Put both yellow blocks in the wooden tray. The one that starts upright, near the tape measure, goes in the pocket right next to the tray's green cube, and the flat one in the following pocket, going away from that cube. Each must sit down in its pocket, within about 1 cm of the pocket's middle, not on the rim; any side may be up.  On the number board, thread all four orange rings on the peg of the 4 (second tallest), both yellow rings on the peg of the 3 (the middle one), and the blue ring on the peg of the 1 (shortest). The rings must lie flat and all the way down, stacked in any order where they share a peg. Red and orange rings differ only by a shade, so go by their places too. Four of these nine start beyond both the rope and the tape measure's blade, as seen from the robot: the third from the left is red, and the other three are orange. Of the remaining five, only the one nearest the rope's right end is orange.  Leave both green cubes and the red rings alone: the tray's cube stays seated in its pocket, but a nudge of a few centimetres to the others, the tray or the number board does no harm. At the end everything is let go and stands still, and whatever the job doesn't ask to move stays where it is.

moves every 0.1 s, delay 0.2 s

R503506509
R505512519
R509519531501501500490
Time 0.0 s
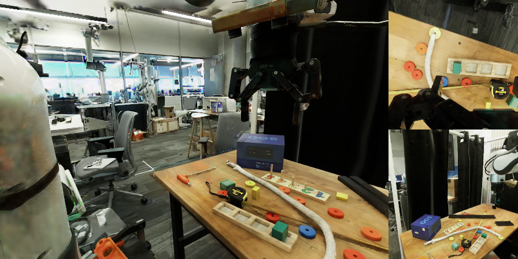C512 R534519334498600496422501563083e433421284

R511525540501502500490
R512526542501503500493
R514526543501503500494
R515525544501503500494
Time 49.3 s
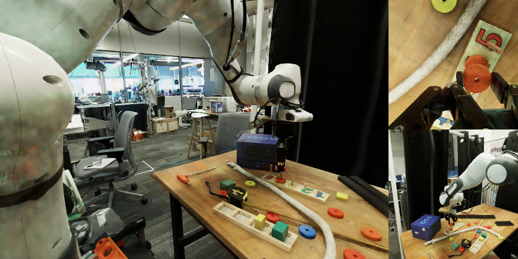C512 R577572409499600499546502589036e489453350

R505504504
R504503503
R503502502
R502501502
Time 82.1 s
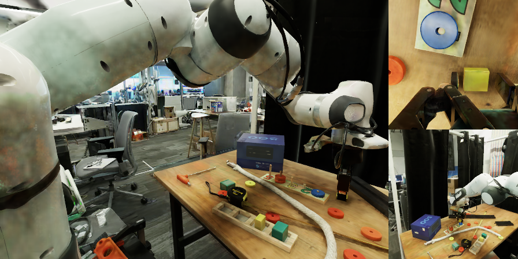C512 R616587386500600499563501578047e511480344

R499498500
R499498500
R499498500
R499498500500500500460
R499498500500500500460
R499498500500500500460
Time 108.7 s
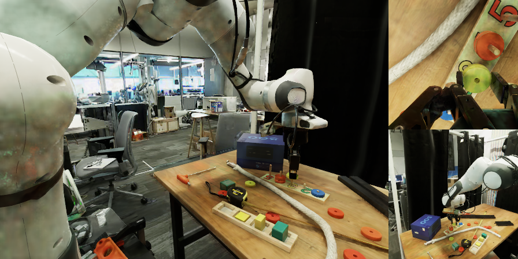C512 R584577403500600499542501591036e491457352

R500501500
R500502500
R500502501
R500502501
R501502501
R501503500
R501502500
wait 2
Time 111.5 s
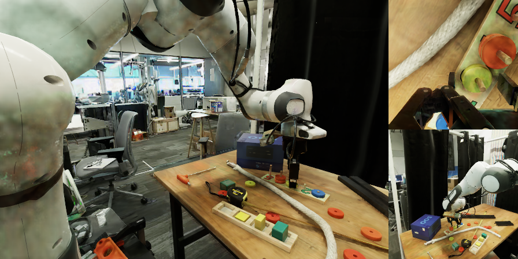C512 R584584402500600499542501591052e492460353

R501500502
hold
hold
hold
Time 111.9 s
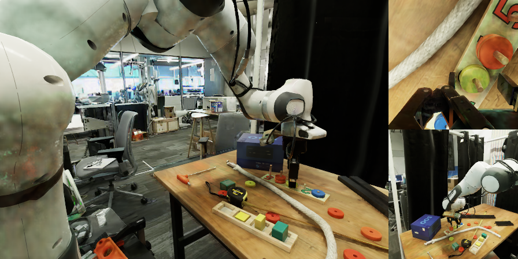C512 R585584403500600500542500591052e493460353

hold
hold
hold
hold
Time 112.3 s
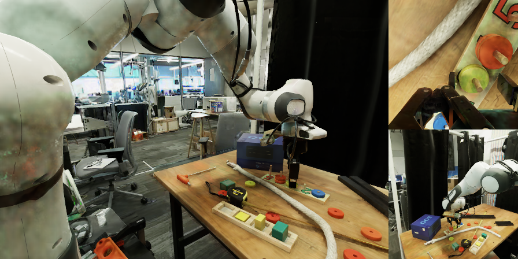C512 R585584403499600499542501591052e493461353

hold
R500489500
R500477500
R495465501500497500500
R488456500500493500500
R473459502500488499500
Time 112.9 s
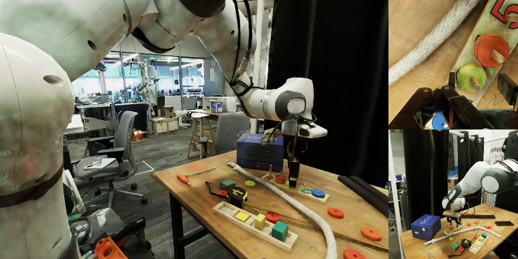C512 R585581404499600500541500591052e492459352

R460466502499484499500
R453476500498484499500
R446486499498483499500
R444492499498482499500
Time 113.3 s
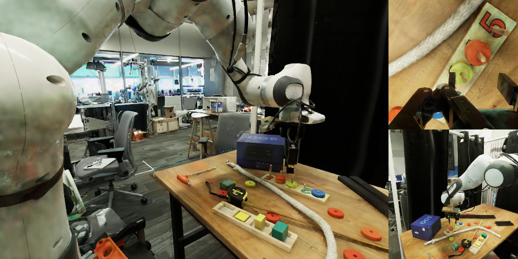C512 R580571407499600502529499596052e488453351

R447495498499482498500
R448500498499482497500
R452503497499483497500
R457505496499485497500
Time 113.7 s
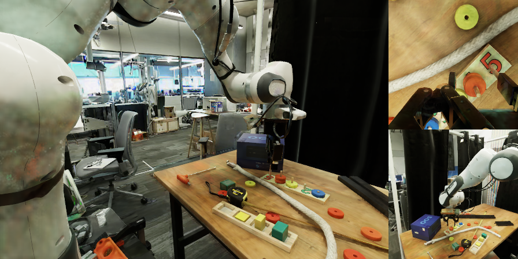C512 R566570410497600500512500599052e483447350

R465504495500487497500
R474506494500489497500
R481507493500491497500
R486507492500492497500
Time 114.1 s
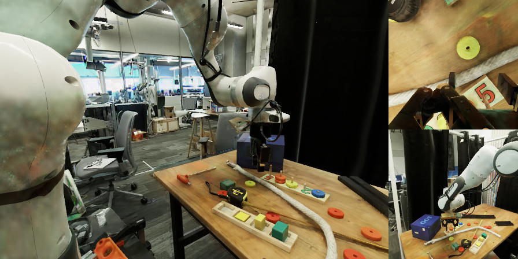C512 R556574412497600500499500600052e479445349

R489507493500493497500
R490506494500494497500
R491506494500494497500
R492507495500494497500
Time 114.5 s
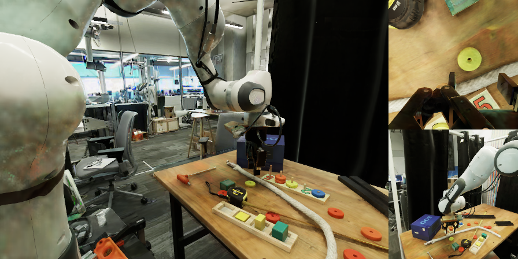C512 R553576412497600500492500600052e479444349

R493507495500494497500
R495506495500496497500
R497504495499497497500
R498503494499498497500
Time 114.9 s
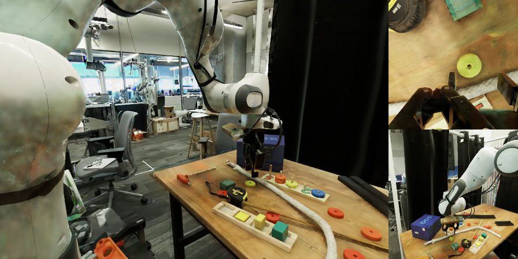C512 R551578412497600500488499599052e479444349

R499502495499498497500
R499502495500498497500
R499502495500498497500
R498501495
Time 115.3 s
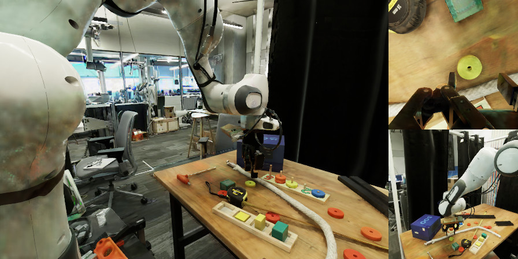C512 R551579412498600500487500599052e478445349

R498500496
R498498497
R498496499
R498495499
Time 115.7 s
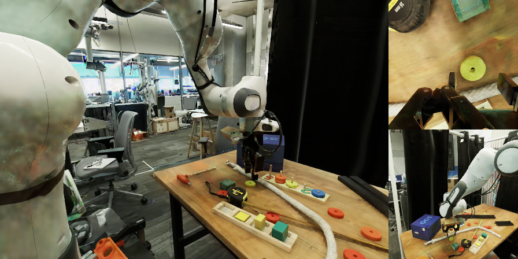C512 R551580411500600500485500599052e478444349

R499495500
R499497500
hold
hold
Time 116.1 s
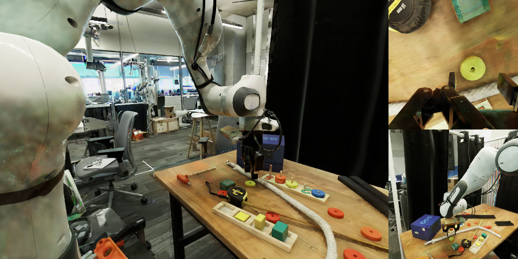C512 R551579411500600500485500599052e478444349

hold
hold
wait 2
R501503501
R502506502
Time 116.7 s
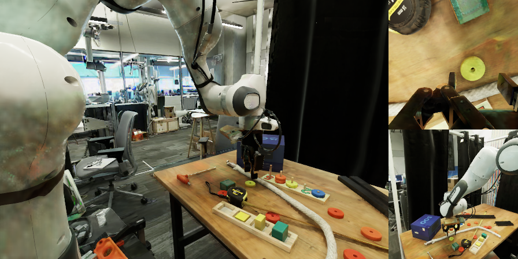C512 R550579410500600500486500599052e478443348

R502508502
R502510502
R503512502
R503513502
R504514503
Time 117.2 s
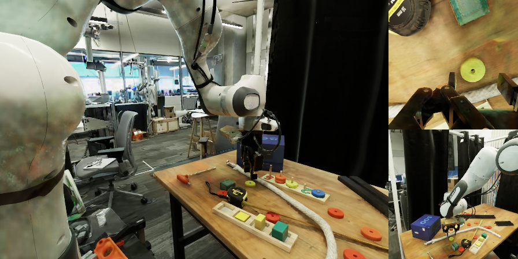C512 R550580410499600500486500599052e478444349

R505514504
R505514504
R505514505
R505514505
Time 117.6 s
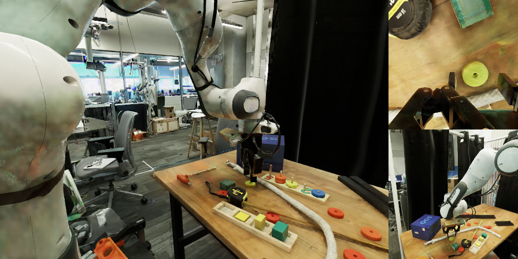C512 R550582410499600499486501599052e479445349

R505514505
R505514504
R504513504
R504511504
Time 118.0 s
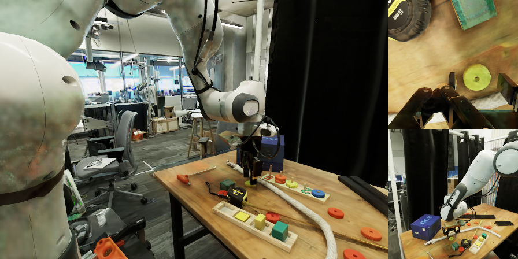C512 R549584409499600499486501599052e479446350

R504509505
R504507505
R505506505
R505506505
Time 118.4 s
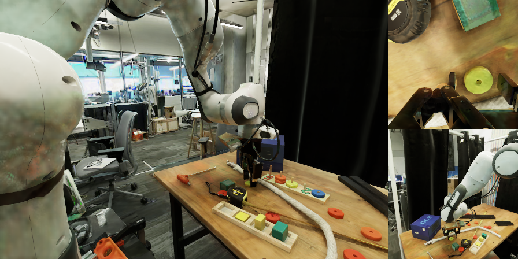C512 R549586409499600499486501599052e480446351

R505506505
R504505505
R503504505
R503502504
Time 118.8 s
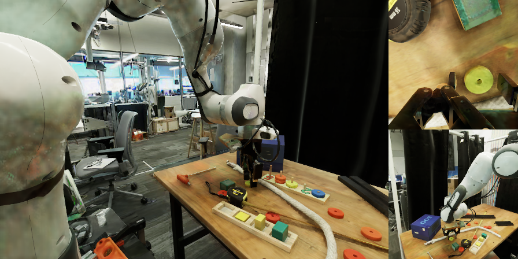C512 R550587409500600499486501599052e480447351

R502501503
hold
hold
hold
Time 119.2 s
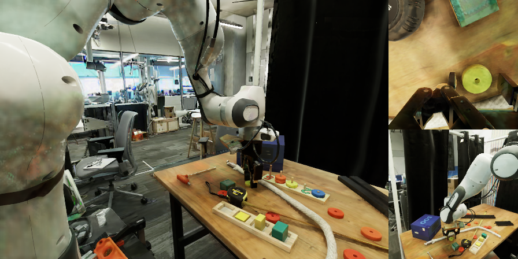C512 R551587411500600500487500599052e480448352

hold
hold
hold
hold
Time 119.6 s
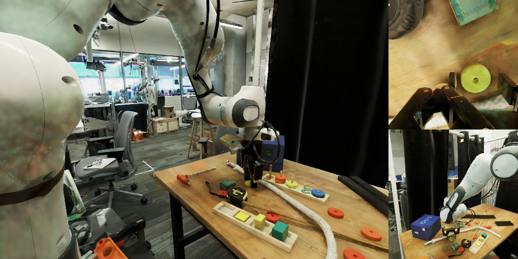C512 R551587411500600500486500599052e481448352

hold
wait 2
R499499499499501500460
R499499499499501500460
R499499499499501500460
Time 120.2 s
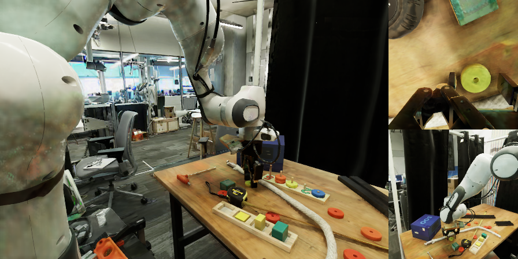C512 R551587411500600500486500599049e481448352

R499499499499501500460
R499499499499501500465
R499499499499500500465
R499499499500500500465
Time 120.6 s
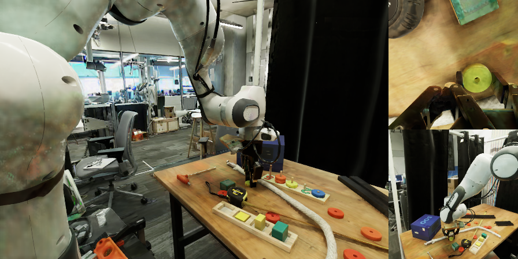C512 R551587411500600500486500599036e480448351

R498499500
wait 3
R499488499
R499476499
R506459498500507500490
R511446496500514500490
R523450493500518500490
R533459490500519500490
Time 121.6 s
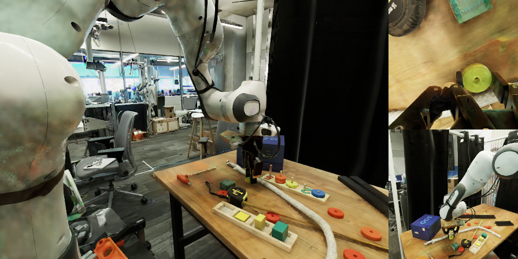C512 R552580411499600500492500600036e479445350

R536472489499517499490
R541487489499517499490
R545496490499517500490
R547501491500517500490
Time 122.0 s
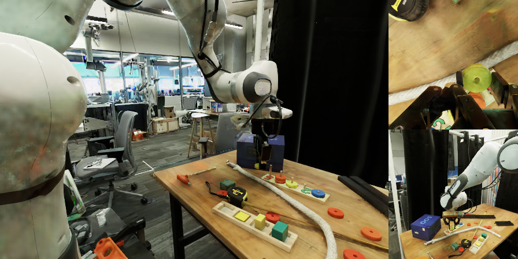C512 R561568407500600500510500599036e479442346

R550508493500518500490
R547512495500517500490
R543513498500515500490
R537513500500512500490
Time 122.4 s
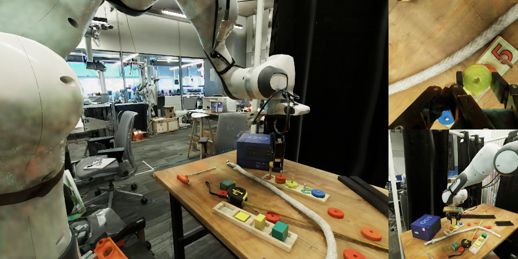C512 R573566403500600500527500596036e483445347

R528511502500508500490
R521514504501506500490
R516516504501505500490
R513517504501505500490
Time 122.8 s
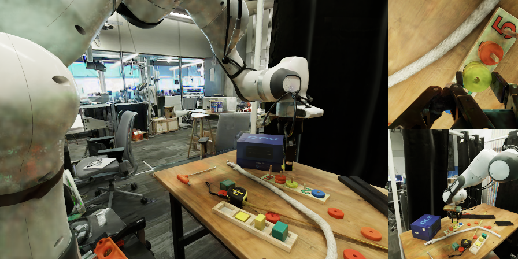C512 R580568401500600499537501593036e487450349

R512516503501504500490
R512516503501504500490
R513515503501503500490
R513515502501503500490
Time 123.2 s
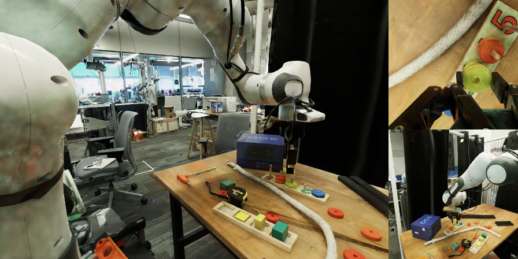C512 R581572401500600499540501592036e488452350

R512513503501503500490
R511510503
R509508504
R508506504
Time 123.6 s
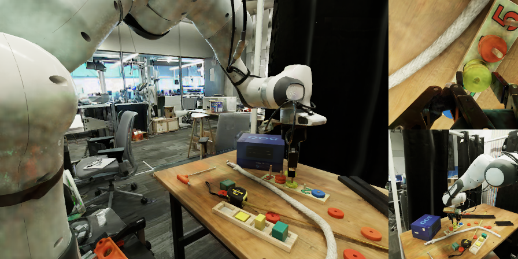C512 R582574401499600498542502591036e489454351

R508506503
R507505503
R505504502
R502503502
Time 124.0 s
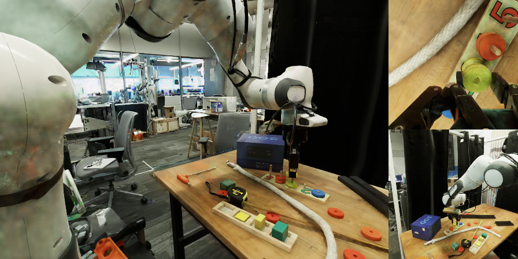C512 R584575402500600499543501590036e490455351

R500501502
hold
hold
hold
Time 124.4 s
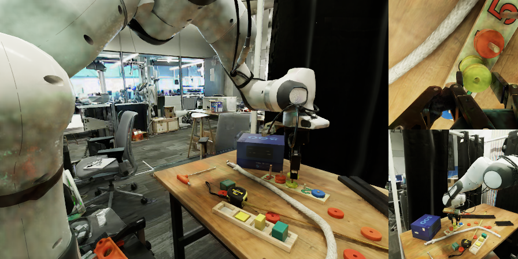C512 R585576402499600499543501590036e491457351

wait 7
R499500499
hold
R499501499
hold
hold
hold
R499502499
R499502499
R499502499
R500502500
hold
R500502501
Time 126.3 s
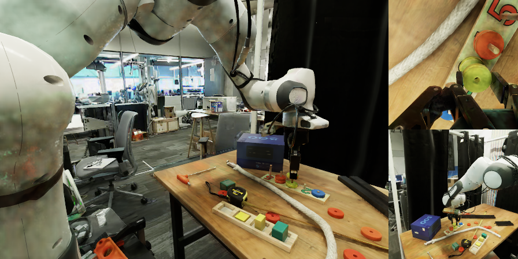C512 R585576402499600499543501590036e491457351

hold
R501502501
R501502501
R501502501
R501502501
R501502501
R501502501
R500502500
R500502500
